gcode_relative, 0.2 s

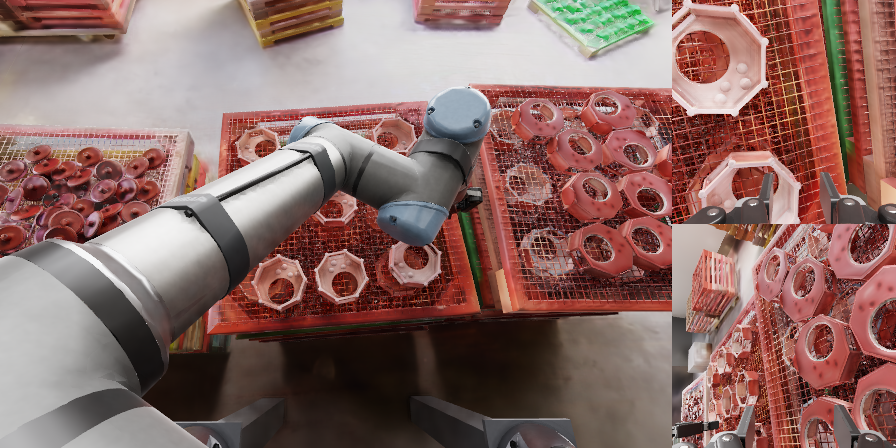R 429 -678 263, 52 68 -53, -13 -54 -83, 58. L 465 -168 161, 3 -23 -97, -11 -97 23, 36. Camera 184 54 762, 39 -1 -92, -1 -100 1

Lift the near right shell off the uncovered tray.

T1 G91 G1 X-0.6 Y53.1 Z11.6 A1.2 B1.6 C0.0 S57.6
T2 G91 G1 X-31.5 Y12.6 Z-1.8 A4.5 B0.4 C-1.4 S28.0
